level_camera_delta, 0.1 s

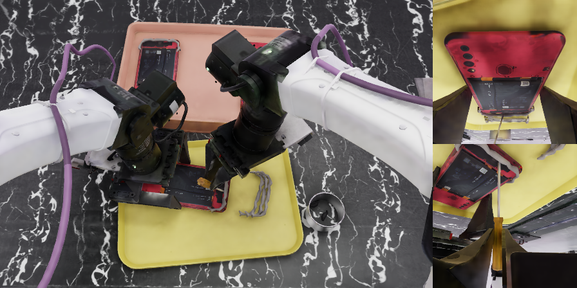R 1 611 238, -22 96 -15, 56 0 -83, 10. L -68 694 263, 11 99 -2, 15 0 99, 81. Camera 710, 0 90 44, 100 0 0

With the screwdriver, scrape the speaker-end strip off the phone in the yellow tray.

R502499499500501498490 L496503498499500502481
